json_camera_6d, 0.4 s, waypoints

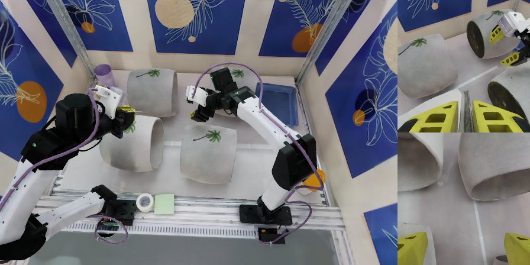R -17 -101 860, -66 5 75, 18 -95 23, 64. L -209 -66 673, 47 -42 78, 85 46 -26, 10. Camera 930, 1 -51 -86
{"right": {"position": [-0.017, -0.101, 0.860], "rotation": [-0.725, -0.292, -0.624, 0.183, -0.955, 0.233], "gripper": 0.064}, "left": {"position": [-0.209, -0.066, 0.673], "rotation": [0.246, -0.783, -0.571, 0.848, 0.459, -0.264], "gripper": 0.010}}

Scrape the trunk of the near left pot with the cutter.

{"right": {"position": [-0.073, -0.120, 0.864], "rotation": [-0.742, -0.287, -0.606, 0.228, -0.958, 0.174], "gripper": 0.064}, "left": {"position": [-0.248, -0.057, 0.683], "rotation": [0.211, -0.825, -0.525, 0.910, 0.362, -0.203], "gripper": 0.000}}
